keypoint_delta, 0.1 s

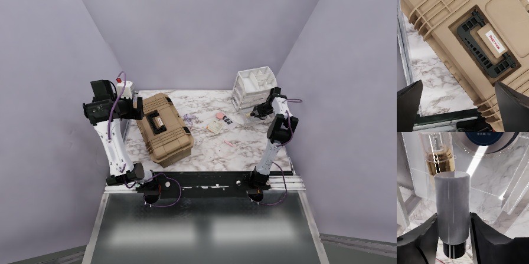R 422 874 653, -6 94 34, 36 34 -87, 34. L -305 582 437, 11 71 70, 99 0 -15, 86. Camera 953, 1 87 49, 100 -1 0

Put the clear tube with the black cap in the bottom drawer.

R497519497505509481495498501 L500500500504500499496500500
